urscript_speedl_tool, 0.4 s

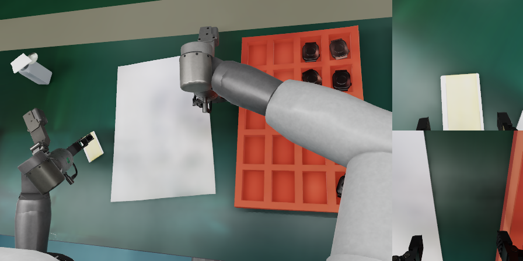R -183 774 334, -10 98 15, 100 10 1, 71. L -585 792 261, -28 82 50, 87 0 49, 65. Camera 870, -28 91 31, 96 29 0

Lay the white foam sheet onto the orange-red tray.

speedl(in_tool([-0.007, -0.068, 0.041, 0.03, -0.05, -0.02]), a=5) # right
rq_move(0) # right
speedl(in_tool([0.000, 0.000, 0.000, 0.00, 0.00, 0.00]), a=5) # left
rq_move(23) # left
